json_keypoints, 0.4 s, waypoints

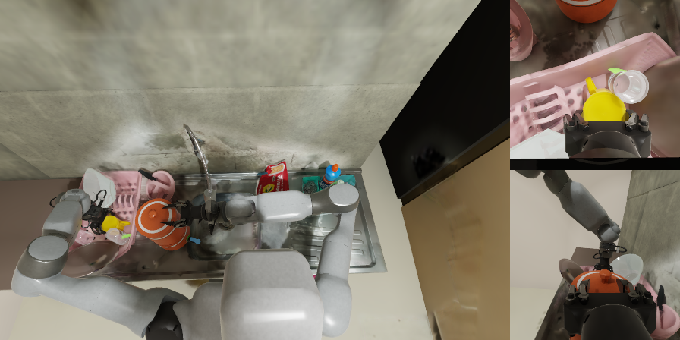R 343 317 446, 5 96 -29, 99 -2 12, 55. L 387 647 202, 0 0 -100, -97 25 0, 77. Camera 31 -9 1378, 47 -3 -88, -4 -100 1
{"right": {"points": [337.1, 202.0, 480.9, 305.9, 317.3, 441.7, 380.6, 316.0, 450.5]}, "left": {"points": [387.2, 647.4, 322.5, 340.4, 659.7, 202.5, 434.0, 635.2, 202.5]}}

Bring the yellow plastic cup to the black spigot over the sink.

{"right": {"points": [298.2, 79.9, 426.2, 284.9, 197.5, 388.3, 339.0, 197.3, 423.5]}, "left": {"points": [394.4, 637.8, 400.3, 356.8, 652.0, 279.4, 439.3, 629.1, 281.4]}}
